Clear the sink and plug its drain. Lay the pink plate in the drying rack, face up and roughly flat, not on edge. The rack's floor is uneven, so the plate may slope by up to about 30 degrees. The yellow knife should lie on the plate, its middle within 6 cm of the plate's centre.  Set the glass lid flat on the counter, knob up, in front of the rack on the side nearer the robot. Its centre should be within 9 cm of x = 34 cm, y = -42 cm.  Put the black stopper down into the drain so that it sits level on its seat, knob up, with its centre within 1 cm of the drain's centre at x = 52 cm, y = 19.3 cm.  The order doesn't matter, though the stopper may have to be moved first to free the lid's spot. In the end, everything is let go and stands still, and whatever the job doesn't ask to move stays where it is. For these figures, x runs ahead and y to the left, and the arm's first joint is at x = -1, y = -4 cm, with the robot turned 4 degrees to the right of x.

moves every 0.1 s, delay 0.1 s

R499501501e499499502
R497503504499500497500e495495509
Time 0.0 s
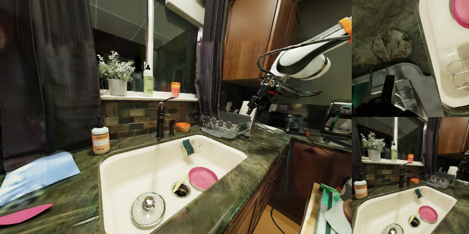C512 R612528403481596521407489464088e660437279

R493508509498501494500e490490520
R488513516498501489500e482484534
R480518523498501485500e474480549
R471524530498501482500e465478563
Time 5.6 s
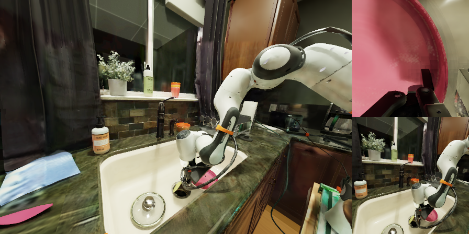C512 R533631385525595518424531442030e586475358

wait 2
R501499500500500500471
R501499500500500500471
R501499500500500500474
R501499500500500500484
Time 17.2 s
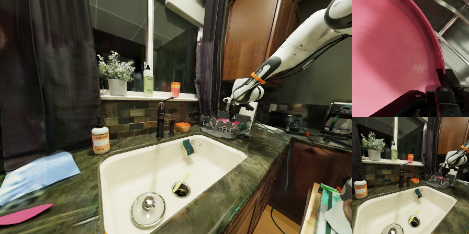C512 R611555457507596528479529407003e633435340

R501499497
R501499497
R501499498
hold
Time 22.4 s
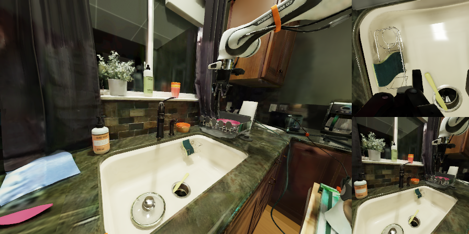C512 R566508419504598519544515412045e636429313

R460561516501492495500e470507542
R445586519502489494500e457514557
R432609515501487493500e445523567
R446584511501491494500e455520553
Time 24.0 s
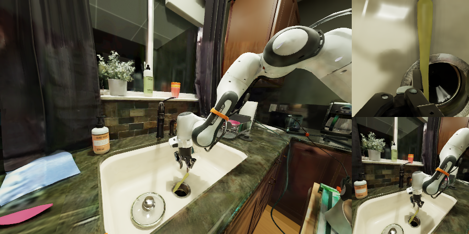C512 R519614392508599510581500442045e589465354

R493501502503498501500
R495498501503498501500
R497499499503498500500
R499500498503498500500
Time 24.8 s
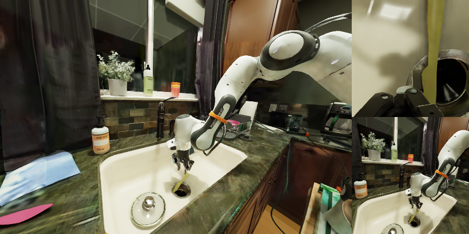C512 R516616392507599512583502444045e587468354

R504500500
R503499500
R502499500
R501498500
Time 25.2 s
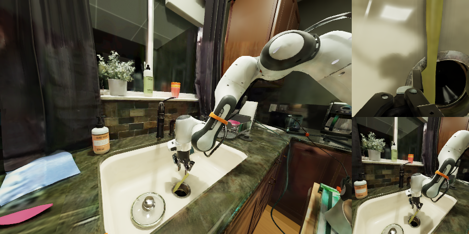C512 R516616392507599513583502444045e587468353

R500498499
R500498500
R500503500
R500509501
R500514501
R500519502499501500500
R499523502
R498525503
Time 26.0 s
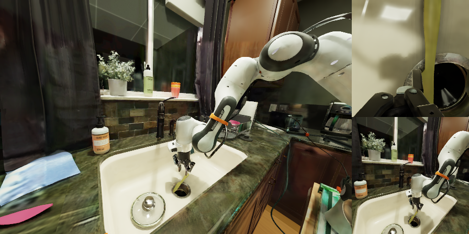C512 R518618392507599513582502443045e587469353

R496526504
R494526506500501500500
R492526506
R491526507
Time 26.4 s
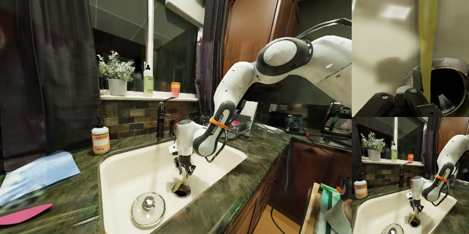C512 R519624392507599512582501443045e585472355

R491521506
R492520506
R492519506
R493518506
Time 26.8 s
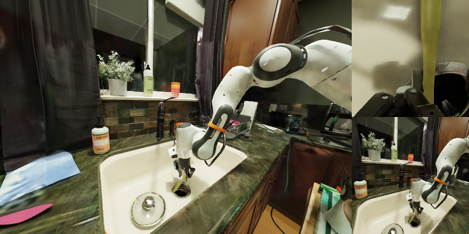C512 R519628392507599512582501442045e584475355

R493519506
R493519506
R493519506
R493517506
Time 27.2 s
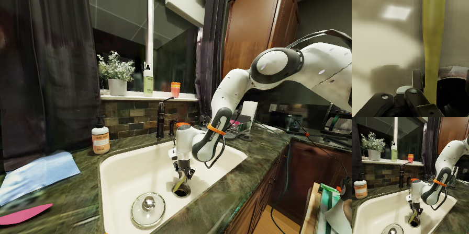C512 R519630392507599512582501442045e583477356

R493514505
R493511505
R494509504
R494509504
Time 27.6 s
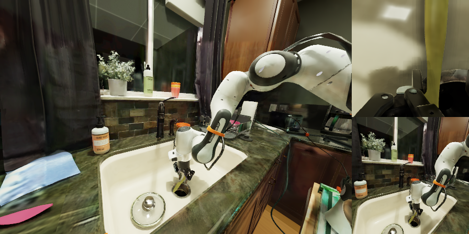C512 R519633393507599512582501442045e582479357

R495508503
R496506502
R498504501
hold
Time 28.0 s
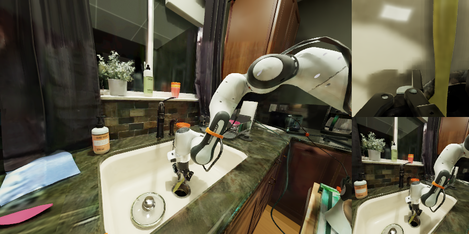C512 R517635394507599512582501443045e581481357

hold
R501498500
R501498500
R502498500
R502498500
R502498499
R502498499
R502498499
R502498499
R502498499500501500460
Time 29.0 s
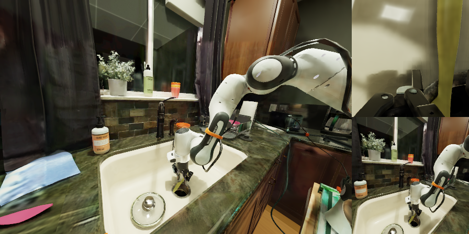C512 R517635394507599513582502442045e581482357

R502498499500501500460
R502498499500500500460
R502499499500500500468
R502499499500500500478
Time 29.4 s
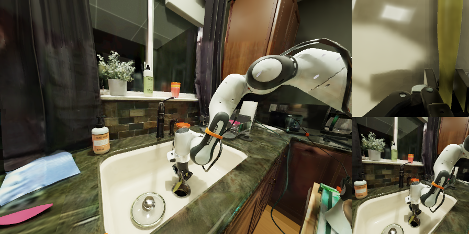C512 R517635394507599513581502442023e581482357

R502499499500500500487
R502499499500500500488
R501499499500500500488
hold
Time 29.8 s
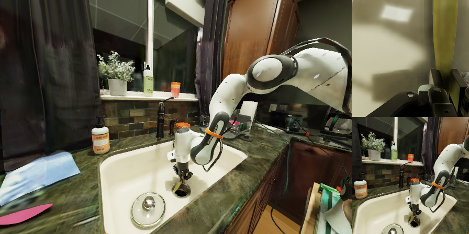C512 R517635394507599513582502442013e581482357

hold
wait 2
R500483500
R500467500500501500490
R507446503500507500490
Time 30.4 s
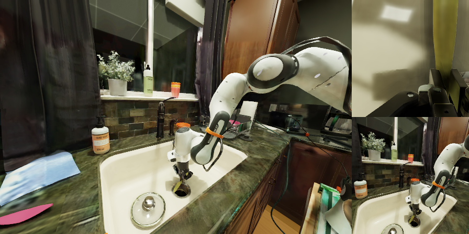C512 R517633394507599513581502442013e582480356

R515431504499514500490
R525424505498519500490
R533423505497522500490
R542428506497523500490
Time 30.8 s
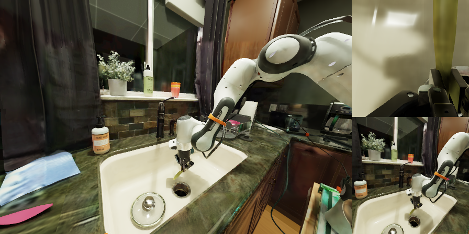C512 R518618397507599515575504434013e586470354

R548433507496524500490
R553439509496524500490
R555442511496523500490
R556445512497523501490
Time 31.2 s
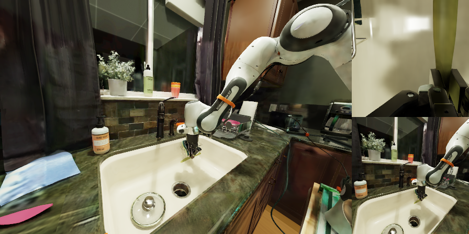C512 R532595403510599512555504417013e599453349

R556447513497523501490
R556448514497523501490
R556449515497523501490
R556450516498524501490
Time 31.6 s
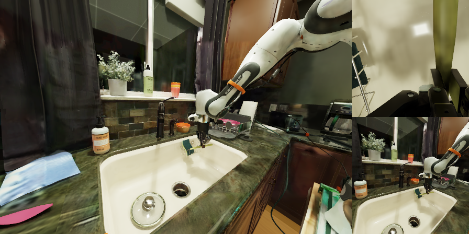C512 R547582409512599509537504407013e610443344

R555450517498524501490
R554450517498523502490
R553450518498523502490
R552450518498523502490
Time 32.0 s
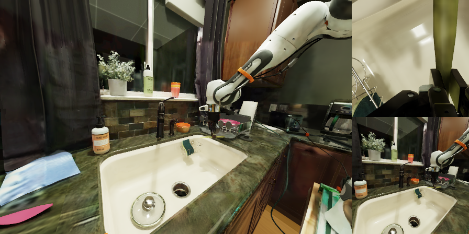C512 R567566417514599505510504401013e621436336

R552450519498523502490
R550451519498522502490
R549451520498522502490
R544453521498521502490
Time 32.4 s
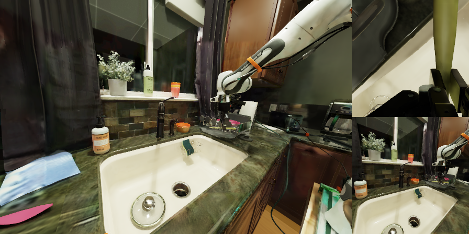C512 R585551423514599502486504401013e629432329

R540455521498519502490
R523469516498513502490
R508482510498507502490
R496493506498503502490
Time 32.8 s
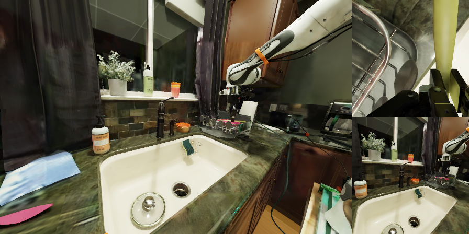C512 R598540428514599500469504405013e634430325

R491498504497501502490
R491498504497500502490
R492498504497500502490
R493498506
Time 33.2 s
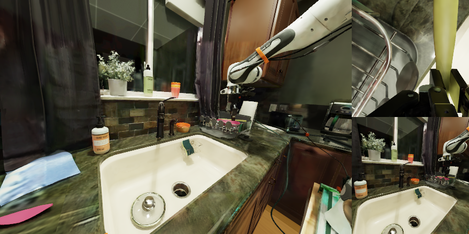C512 R599539428513599498466503406013e634430325

R495500506
R498501505
R500502503
hold
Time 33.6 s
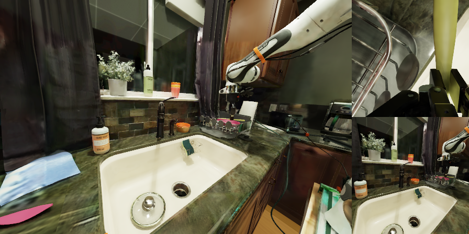C512 R597538429512599497466501406013e633431327

hold
hold
R500498499
R500498498
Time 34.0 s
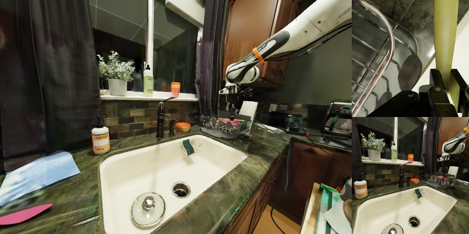C512 R597539429512599497467501406013e633431328

R500498498
R501499498
R501499498
R501499498
R501499498
R502498503501502500490e500500500
R504498514500509500490e498503509
R508497530500519501490e494507523
R513497549500530501490e490513539
R519500567499538501490e486521556
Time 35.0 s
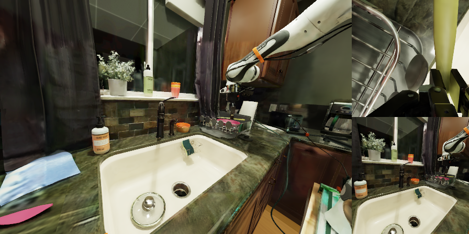C512 R599537432510599496458501409013e633432330

R524505580498544501490e484529569
R528510586497547500490e484537576
R530515586497548499490e485543578
R530517580497545498490e487546574
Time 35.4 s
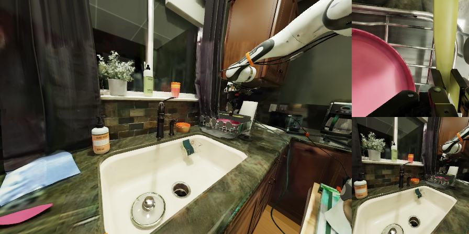C512 R606534448505600493428499430013e631436341

R526518570498540497490e490546566
R521517558498533497490e492542554
R513513542499524497490e493534540
R505510528499514497490e494524527
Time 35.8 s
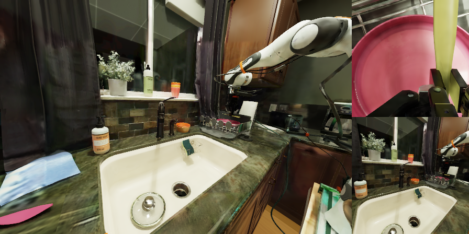C512 R617538469501599489405497468013e630446358

R500507517499508497490
R498505510499505497490
R498505507500504498490
R498505506500503498490
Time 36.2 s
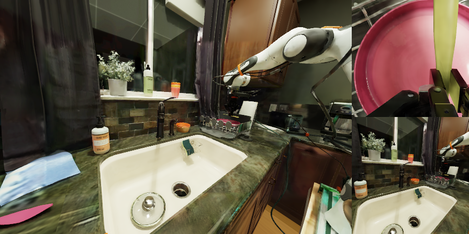C512 R618539473501599488403498475013e629450363

R499506505500503498490
R499506504
R499505503
R499503502
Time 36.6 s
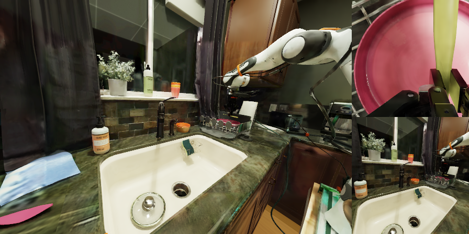C512 R617540474501599488403498477013e629451364

hold
hold
R502498499
R502498499
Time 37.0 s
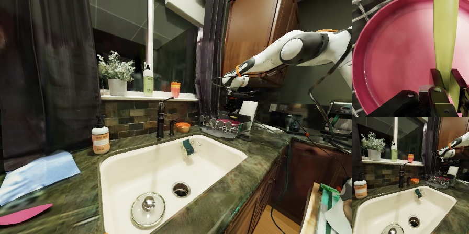C512 R617540475502599488403499478013e628452364

R502499498
R501499498
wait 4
R501505499
R501510500
R501516500501499501490
R501521501
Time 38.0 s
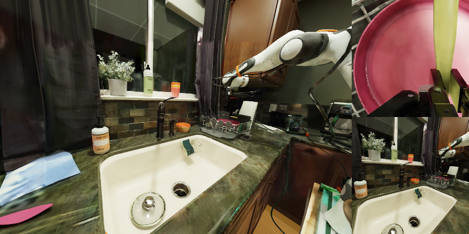C512 R617541474502599488402500478013e628452364

R500524503502499502490
R500525505502499502490
R499525505502499503490
R498523505502499503490
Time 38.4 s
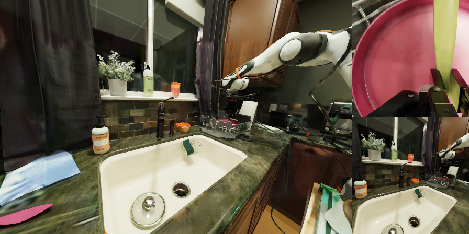C512 R618546474503599488402500478013e628453365

R498518504502499503490
R497516504502499503490
R497515504502499503490
R497515504502499503490
